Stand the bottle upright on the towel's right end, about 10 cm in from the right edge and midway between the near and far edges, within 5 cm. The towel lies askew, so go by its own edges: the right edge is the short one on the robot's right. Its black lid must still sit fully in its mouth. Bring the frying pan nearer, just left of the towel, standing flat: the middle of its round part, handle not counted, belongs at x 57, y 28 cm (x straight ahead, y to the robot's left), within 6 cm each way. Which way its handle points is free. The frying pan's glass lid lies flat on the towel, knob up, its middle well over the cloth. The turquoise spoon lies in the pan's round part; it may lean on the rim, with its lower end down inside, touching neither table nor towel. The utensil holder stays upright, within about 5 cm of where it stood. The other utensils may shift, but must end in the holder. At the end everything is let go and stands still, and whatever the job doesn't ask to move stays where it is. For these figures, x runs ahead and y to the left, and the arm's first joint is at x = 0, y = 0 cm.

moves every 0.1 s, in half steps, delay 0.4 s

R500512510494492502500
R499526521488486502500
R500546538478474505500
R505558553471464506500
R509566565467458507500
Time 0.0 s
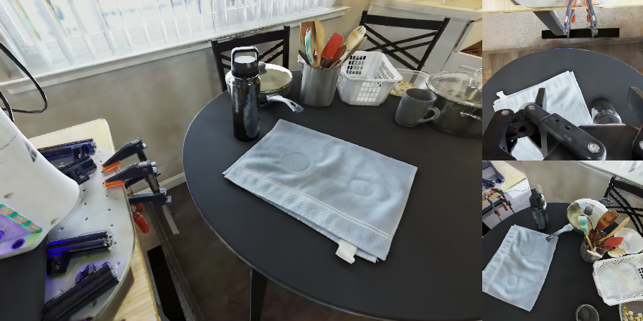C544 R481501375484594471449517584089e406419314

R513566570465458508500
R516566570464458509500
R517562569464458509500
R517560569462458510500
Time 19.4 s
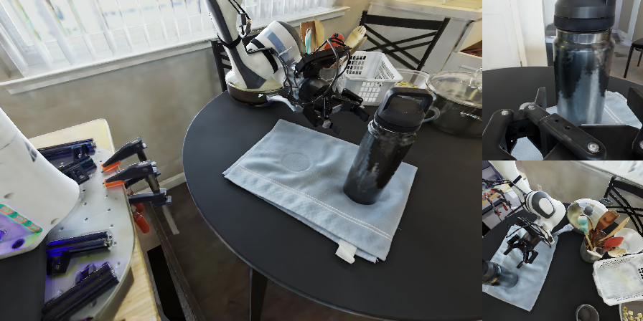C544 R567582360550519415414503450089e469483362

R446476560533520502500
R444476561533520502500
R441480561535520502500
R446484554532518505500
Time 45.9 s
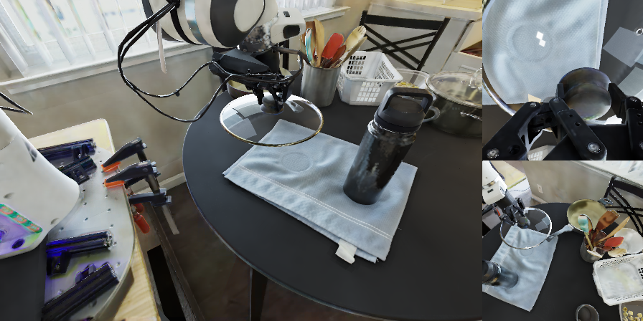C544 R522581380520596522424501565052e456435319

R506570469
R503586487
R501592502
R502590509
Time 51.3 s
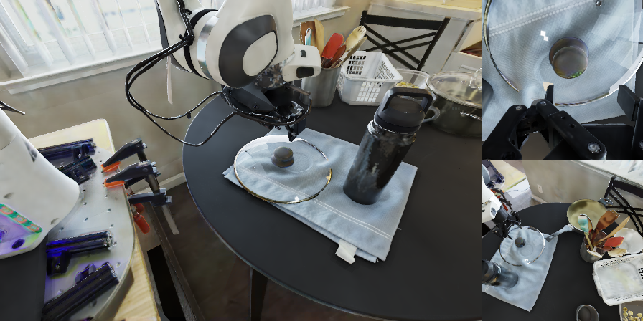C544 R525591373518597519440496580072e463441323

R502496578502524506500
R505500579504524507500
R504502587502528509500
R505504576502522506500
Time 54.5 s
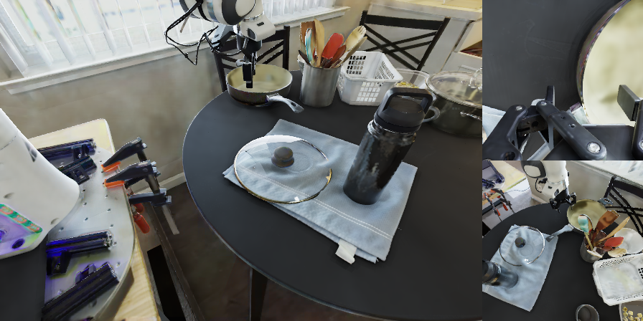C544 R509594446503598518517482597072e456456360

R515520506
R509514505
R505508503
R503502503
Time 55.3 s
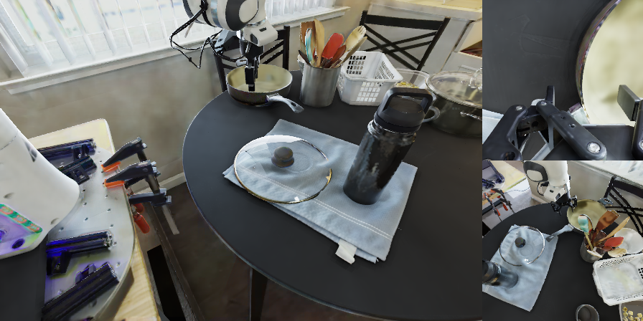C544 R511597447503598517518482597072e457460361

R497498497
R497498497
R497498497
R497498497
R497498497
R497516500499500498466
R498536501499502498466
R497556505500502500469
R500568510500502500479
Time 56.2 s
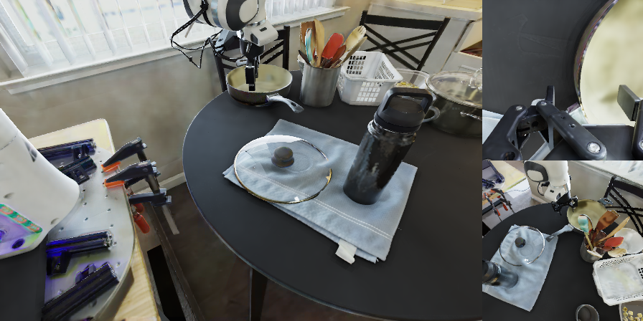C544 R511597447503598518518482597072e457460362

R507568518502502499488
R514552520
R513544523
R513538523505500496500
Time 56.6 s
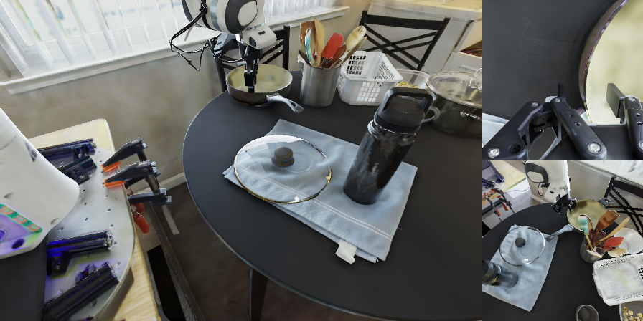C544 R509601446502599516519484597041e457462363

R515534521505500496500
R514532520
R512532518
R512530518
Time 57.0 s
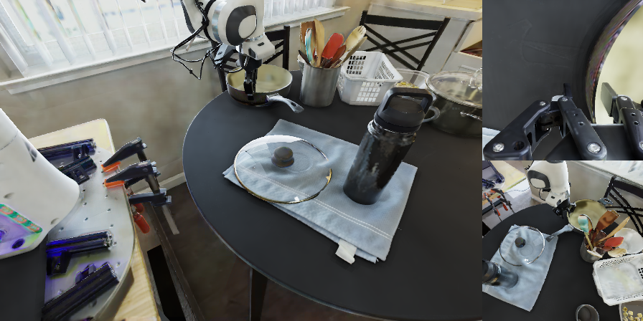C544 R509608447502599515519485597038e459467365

R511530517
R511528517
R510522515
R511516514
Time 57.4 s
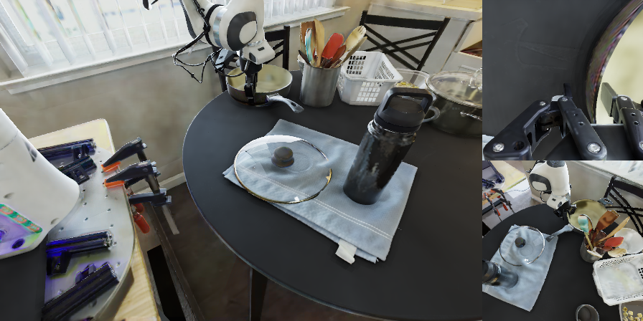C544 R510611447502599515519485597038e459469366

R511512514
R510510512
R510510512
R509510511
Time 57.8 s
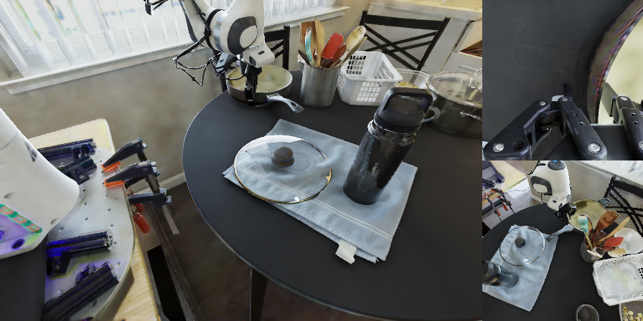C544 R510613448502599515519485597038e459472367

R508510509
R505508506
R503504503
hold
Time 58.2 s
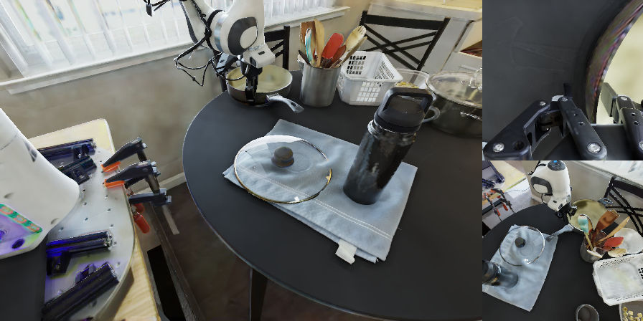C544 R510614449503599516519484597038e460473367

hold
hold
hold
hold
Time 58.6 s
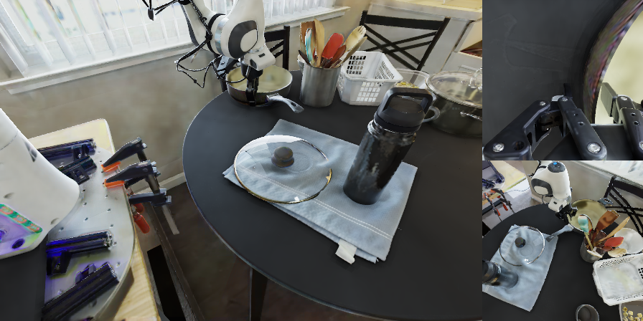C544 R511615450504598517520483597038e460474368

hold
R499498498500500500462
R499498498500500500462
R499498498500500500465
R499498498500500500475
R499498498500500500484
R499498498500500500494
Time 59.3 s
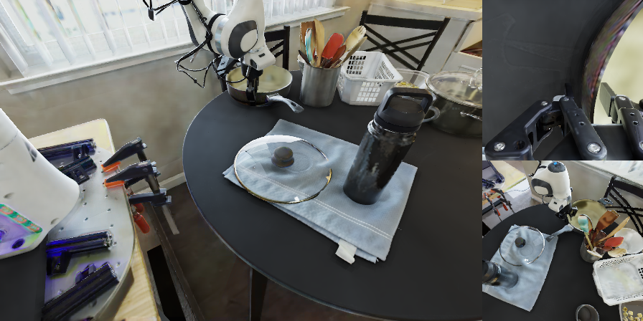C544 R511615450504598517520482596026e460474368

R499498498500498500495
R499498498500498500495
hold
hold
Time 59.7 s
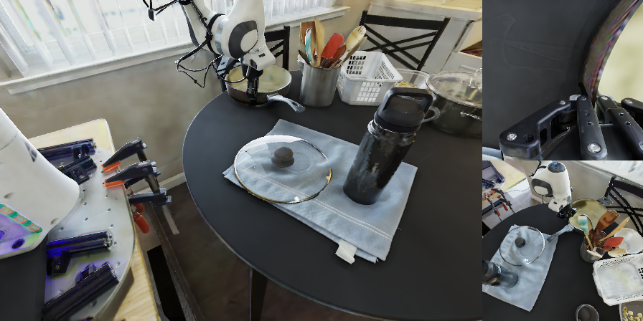C544 R511615450504598517520483596006e460474368

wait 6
R499496498
R499494498
R499486498
R499480498
R499466498
R498454501
R501438504
R504424507
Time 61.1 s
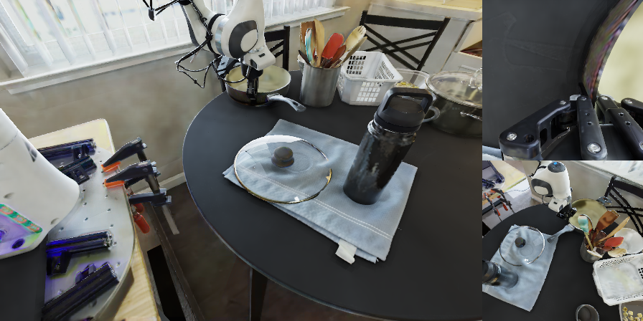C544 R511615449504599517519483597006e460474368

R507426512
R510434515
R511444517
R511454517
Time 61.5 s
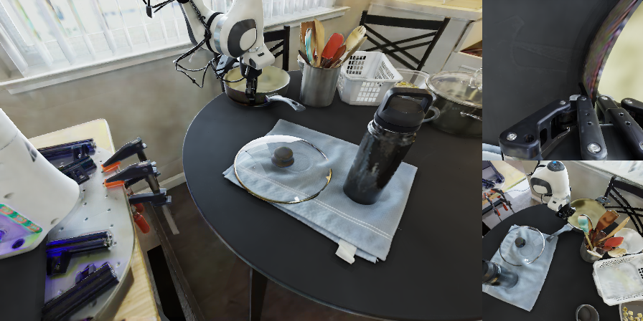C544 R510613447503599515519485597006e459472367

R511458517
R511458520506502501495
R511460520
R509470514
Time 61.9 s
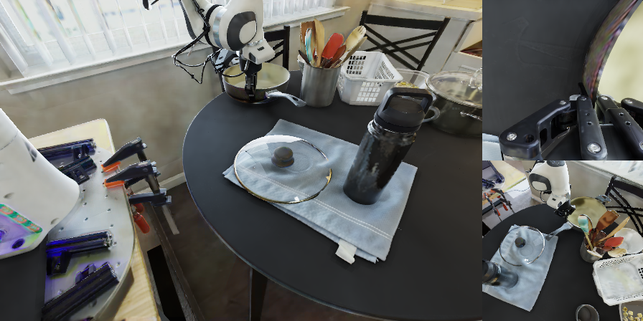C544 R510610447503599515518485597006e459469366

R505484509
hold
R496508501
R496512501
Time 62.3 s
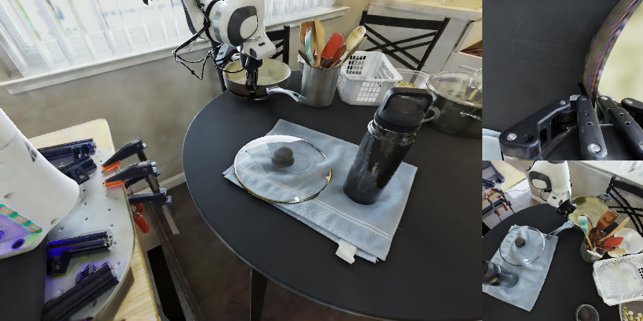C544 R511605449504599517519483597006e459467365

R498510501
R501508504
R502506506
R502506506
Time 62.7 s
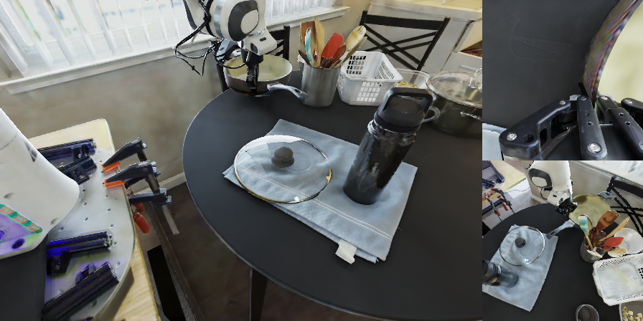C544 R511604449503599517519483597006e459466365

R504504505
R505504506
R505502506
R505502506
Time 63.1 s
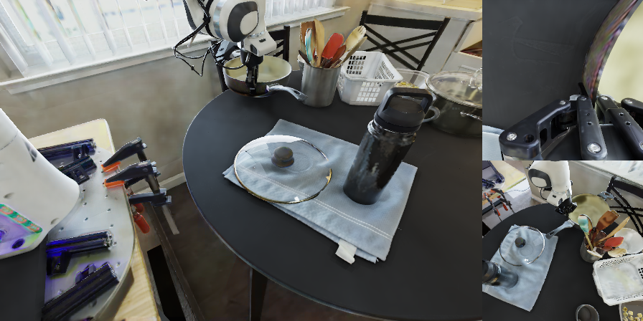C544 R511605449503599517519483597006e459466365

R505500506
R505500506
R504500505
hold
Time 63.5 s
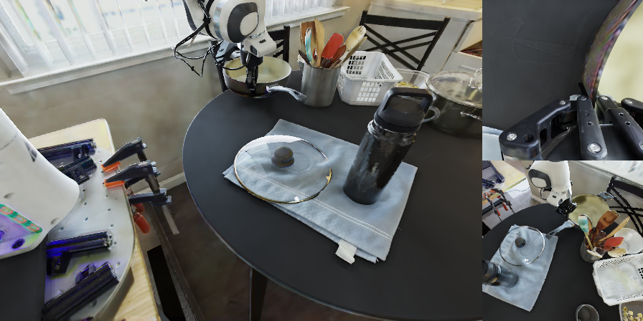C544 R511605449502599517519483597006e459466365

hold
hold
hold
R482500478500506497495
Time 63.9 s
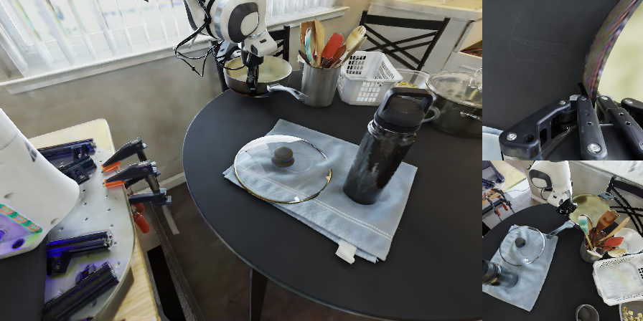C544 R511605449503599517519483597006e459467365

R466500458500512497495
R448500434499518498495
R434496412497522500495
R426486400496526501495
R442476416497520500495
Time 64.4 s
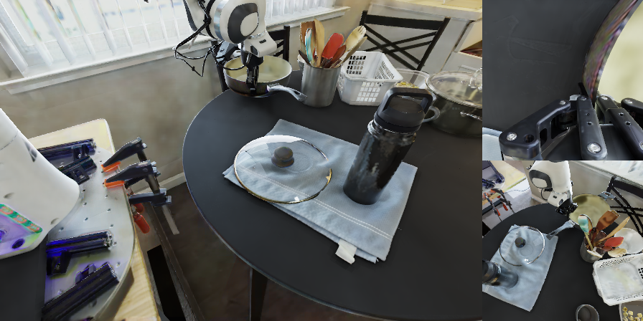C544 R510606450504598518520481596006e458466365

R440470414497522500495
R439468410497524500495
R433468402497526500495
R443470417497520500495
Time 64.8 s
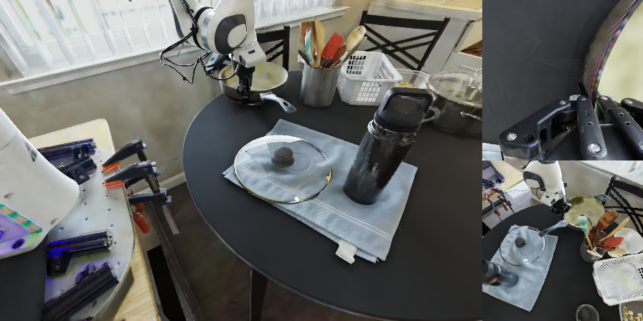C544 R502610441505598518528482594006e456463365

R439472416497520500495
R438472414499522498495
R436472413499524498495
R444472422499520498495
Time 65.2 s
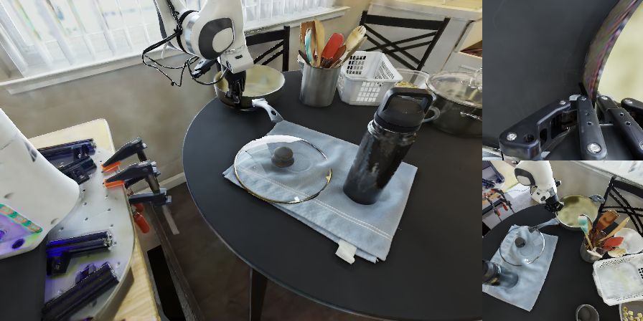C544 R495609431506598517537482591006e452458364

R455486436499516498495
R467496450499514498495
R477502459499512498495
R482506465500510497495
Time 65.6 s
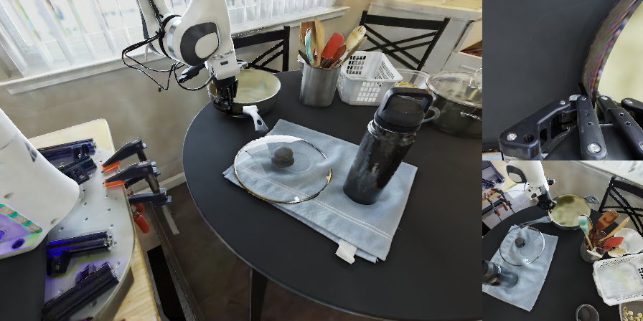C544 R488610423507598516544483588006e449454363

R486508473500508497495
R487510477500508497495
R488510479500508500495
R488510479500508500495
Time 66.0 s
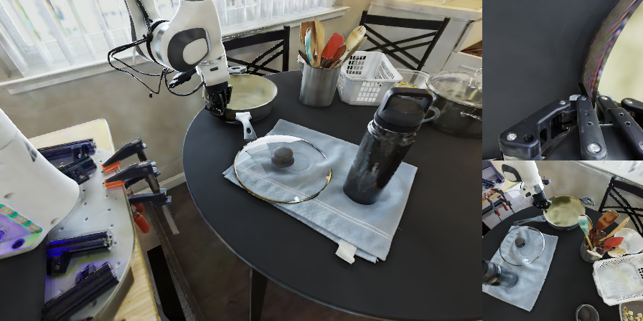C544 R484612418508599515547483586006e448453364

R489508480502508499495
R489506483502508499495
R488504482500506500495
R486502480498506501495
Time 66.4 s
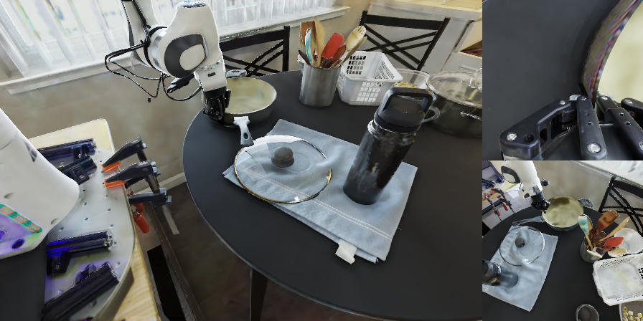C544 R483614416508599515548483586006e448455365

R486502480
R486502480
R486502480
R486502480
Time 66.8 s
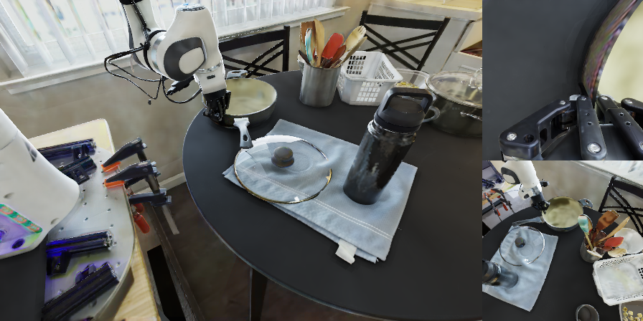C544 R483615416509598516549482585006e448455365

R488502482
R486502483
R489502483
R490502485
R493502488
R494502492
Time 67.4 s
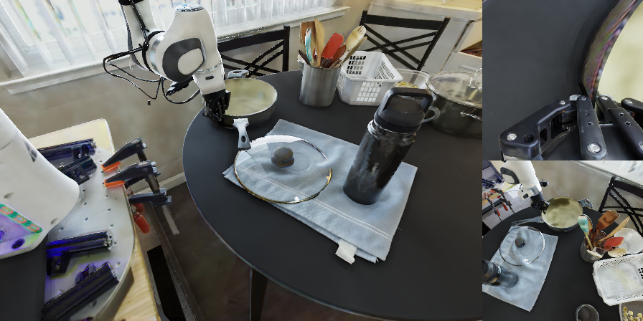C544 R483615416510598516551481584006e448455365

R496502495
hold
hold
hold
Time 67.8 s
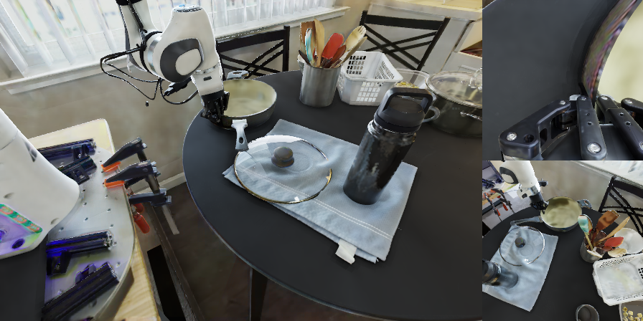C544 R482615414510598516551482584006e448455365

R500502500498498501534
R500502500500500500534
R500502500500500500533
R500502500500500500523
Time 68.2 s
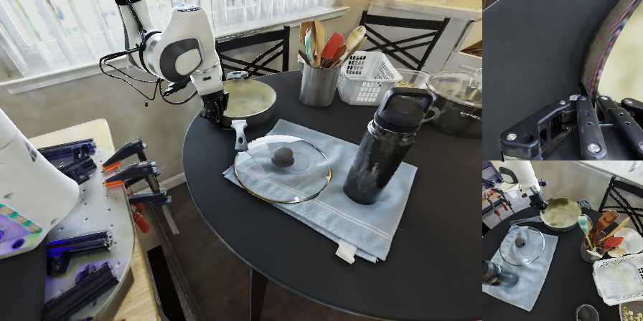C544 R482615414509598515551482584006e448455365

R500502500500500500514
R500502500500500500505
hold
hold
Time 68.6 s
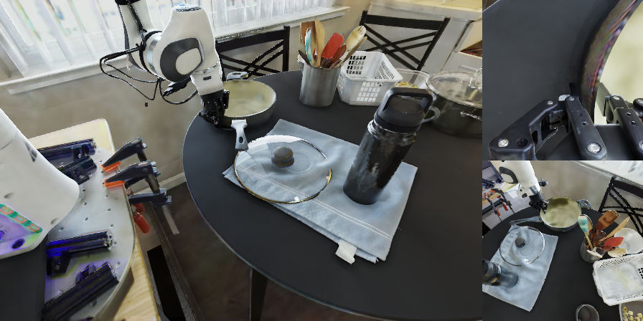C544 R482615414509598515551482584035e448455365

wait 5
R497476497
R495448491
R501404492499494498500
R508368491497488497500
R531360503496474495500
R553366514494460492500
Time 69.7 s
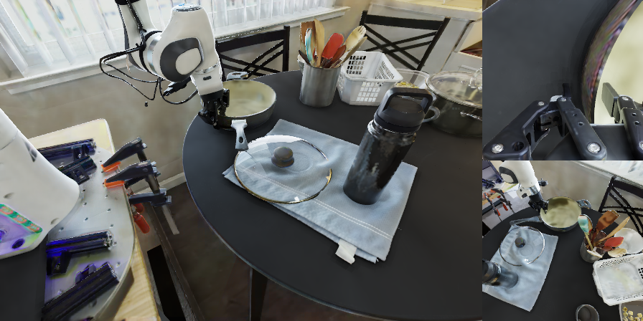C544 R482614414509598515551482584040e446452364

R570384523492450491500
R582400528492446491500
R590410535492444491500
R593416541494444489500
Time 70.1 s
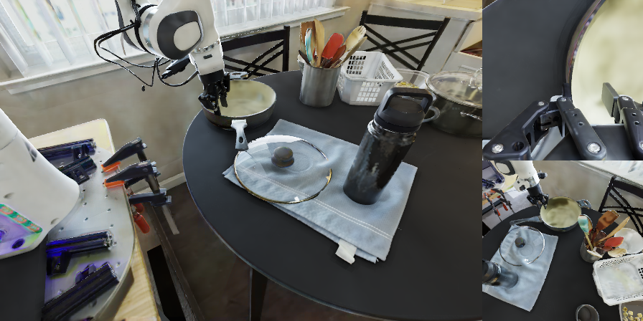C544 R485597416510598515543482588040e442443357

R590418548494444489500
R587418550494444489500
R587416553492442491500
R590416553492442491500
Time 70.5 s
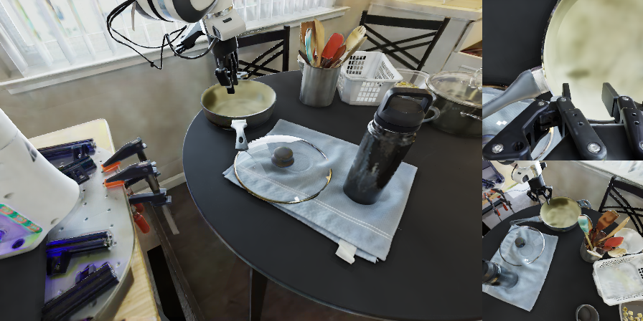C544 R498582419512598515518483597040e441437349

R590416553495442491500
R593418553495442491500
R593422553495442491500
R595426557492442491500
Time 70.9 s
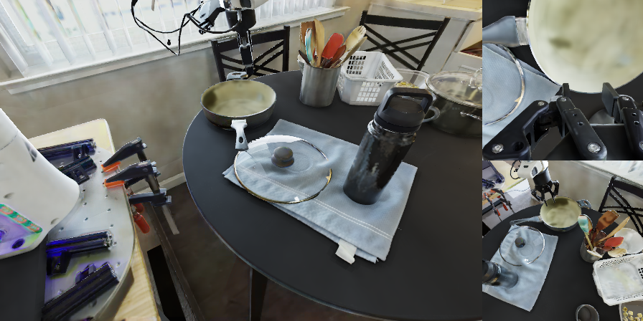C544 R510570426514598515491487599040e442435346

R596434561492442491500
R600444566495442491500
R597458565496444493500
R592472562496450493500
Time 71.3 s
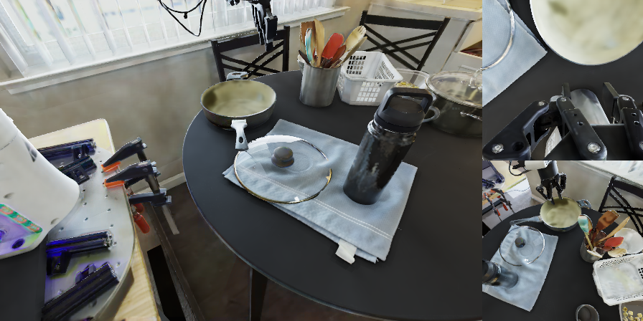C544 R523556431516598516464491593040e445436344

R581484555496458495500
R558496546499470498500
R550504542499474498500
R547506539502476499500
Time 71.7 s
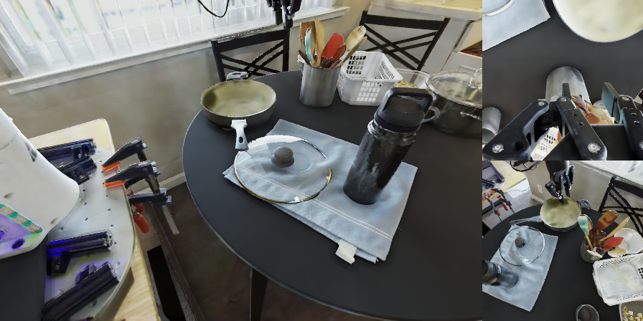C544 R535546437517597516441497581040e450439344

R545506536502476499500
R542506533502480499500
R538506528500482500500
R536506528500482500500
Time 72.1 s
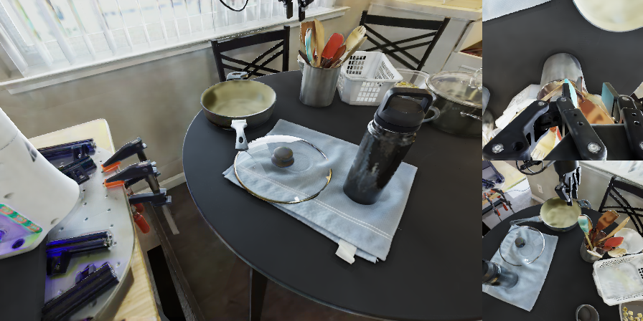C544 R542544441517597516432500573040e454443347

R533506527500484500500
R533506527502484499500
R530506527503484500500
R523506522503488500500
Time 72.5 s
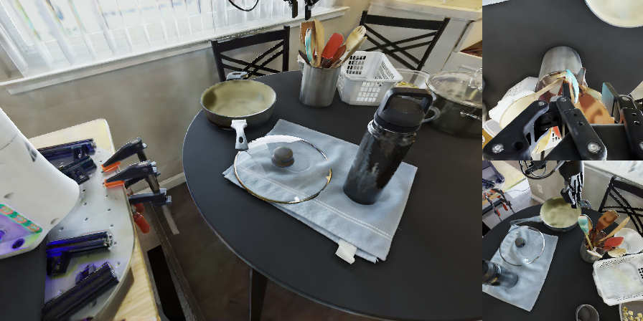C544 R546544443517597517427501569040e457447348

R518506519501490502500
R515506516501492502500
R513506515503492503500
R511506514504492502500
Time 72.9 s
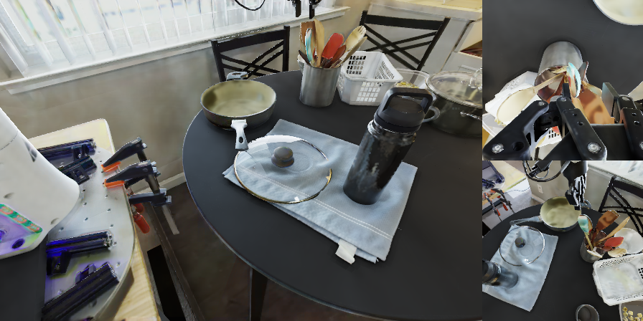C544 R549544445518597517424502565040e458449349

R511506514504494502500
R509506511
R508506509
R502502506
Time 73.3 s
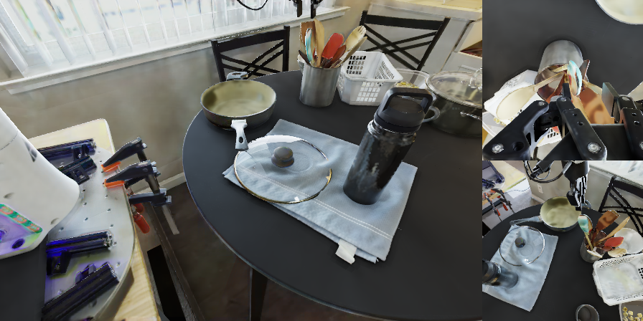C544 R549544445517597517423502564040e459450349

R498500504
hold
R497498500
hold
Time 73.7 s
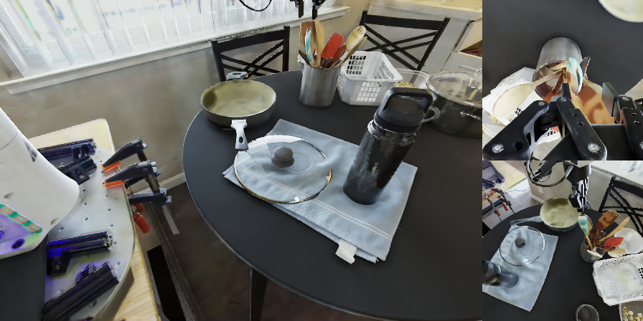C544 R551545446517597518422501563040e461451349

hold
hold
hold
hold
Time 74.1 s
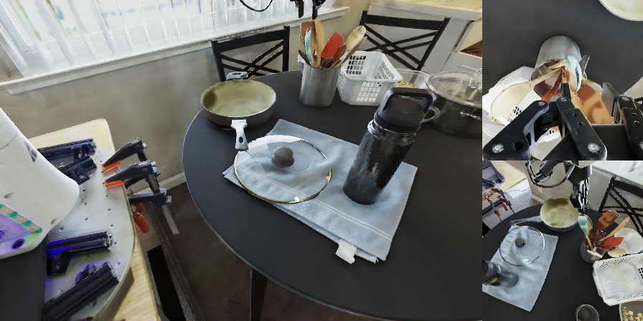C544 R551545447516597519422501563040e461452350

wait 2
R508510504500494500500
R520522509500490500500
R525546515500490500500
R529566523500492500500
R523558522
R522558524
R520552525
R519548526
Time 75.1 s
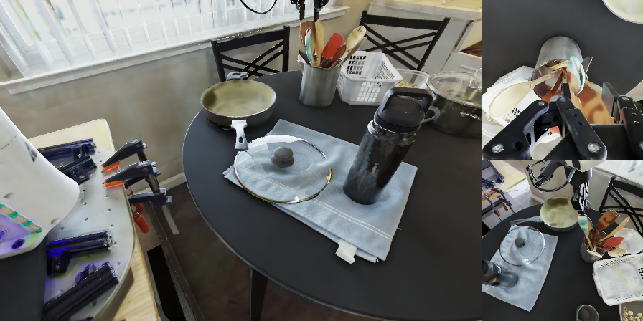C544 R553549447515597519420501560040e463455350

R517534525
R519532523503498495500
R519528520502498493500
R519526520502498493500
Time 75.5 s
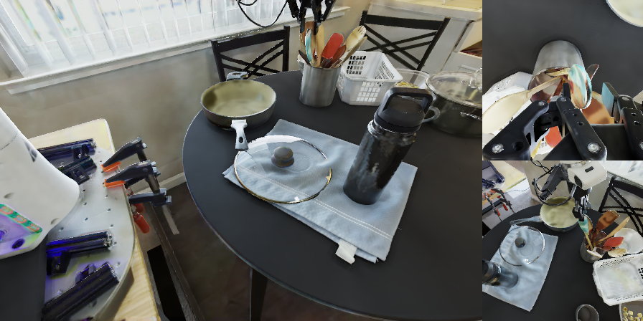C544 R554557448513597518419500559040e466460352

R518526519502498493500
R518524519502498493500
R518524519502498493500
R517524517502498493500
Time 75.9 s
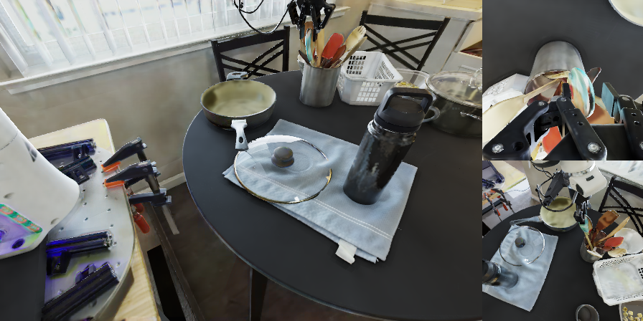C544 R554561449512597519419499559040e467464354

R517520517501498492500
R515514516501498492500
R514510514501498492500
R514506511501500492500
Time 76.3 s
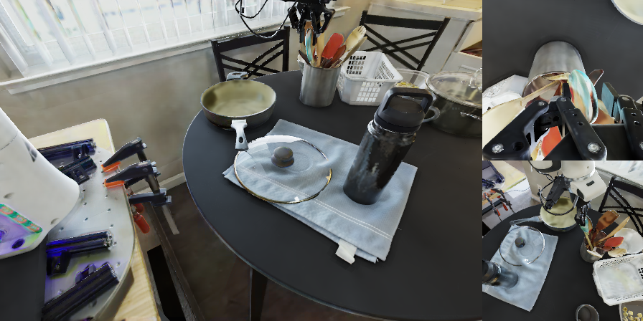C544 R555564450512597519419498559040e468466354

R516504510501500492500
R512504508499500493500
R509504505
R505504503
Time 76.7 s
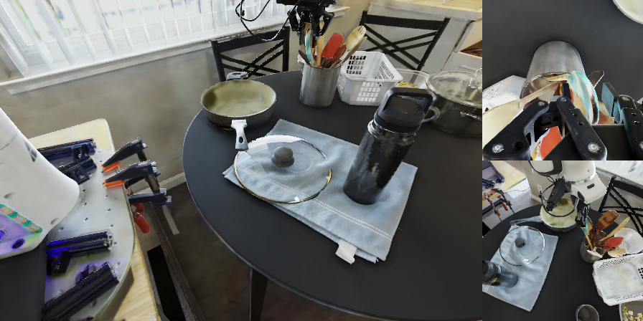C544 R555566451512597520419499559040e468467355

hold
hold
hold
hold
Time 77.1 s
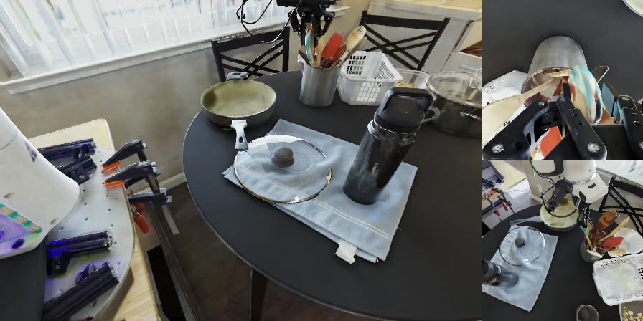C544 R557566452515597519418501558040e468468356

hold
hold
hold
R497498500500500500460
